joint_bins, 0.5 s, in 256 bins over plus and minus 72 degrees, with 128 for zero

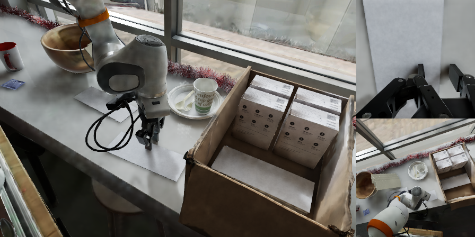R joints 2 31 -13 -138 17 166 46, 443 -111 13, -6 -2 -100, 94 34 -7, 40. Camera 134 -542 603, 52 53 -68, 73 -69 2

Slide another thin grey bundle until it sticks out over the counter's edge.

124 125 129 121 129 132 123 115
